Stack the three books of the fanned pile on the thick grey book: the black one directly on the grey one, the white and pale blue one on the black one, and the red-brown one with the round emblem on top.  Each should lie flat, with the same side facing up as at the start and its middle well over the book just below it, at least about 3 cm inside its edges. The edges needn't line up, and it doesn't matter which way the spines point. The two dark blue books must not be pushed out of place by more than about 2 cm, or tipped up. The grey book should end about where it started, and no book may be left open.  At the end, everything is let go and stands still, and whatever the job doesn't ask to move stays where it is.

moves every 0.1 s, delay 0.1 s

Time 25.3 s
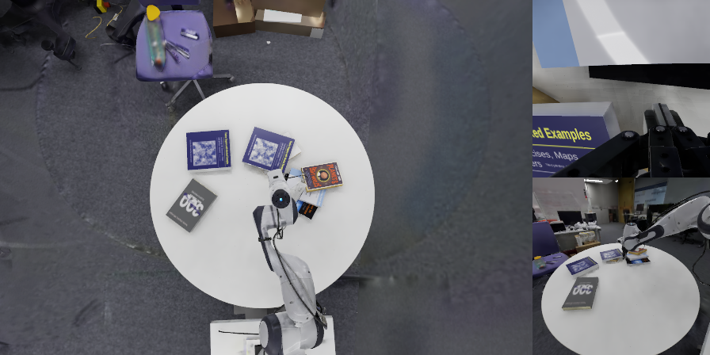C584 R513786276502596529449526418000e518689144

hold
hold
hold
hold
hold
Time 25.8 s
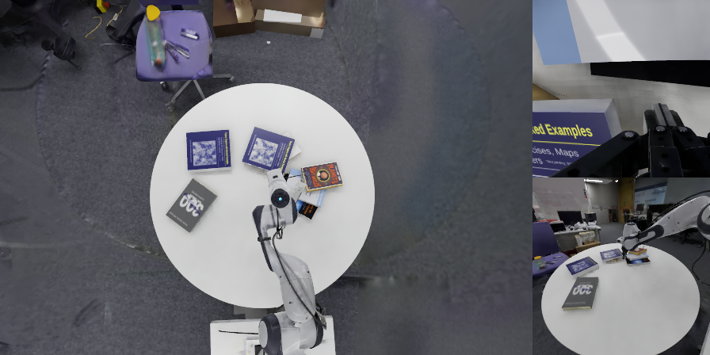C584 R513785276503596529450526418000e518689144

hold
hold
R499505500
R500510501501500501500
R503512500
R507514499501500502500
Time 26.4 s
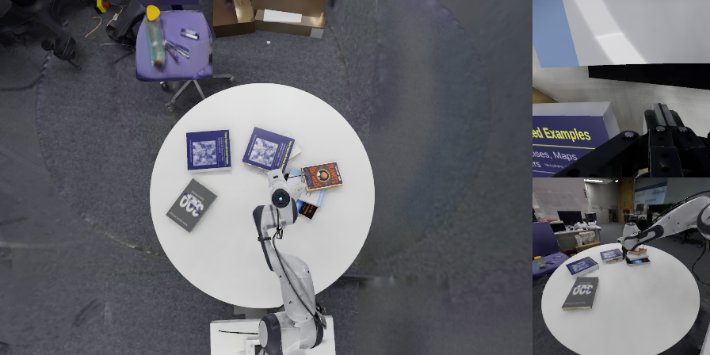C584 R513786275502596528450526418000e518690144

R509510498500499502500
R511506497498498501500
R512502494497497500500
R511500491496496500500
R511500486494494499500
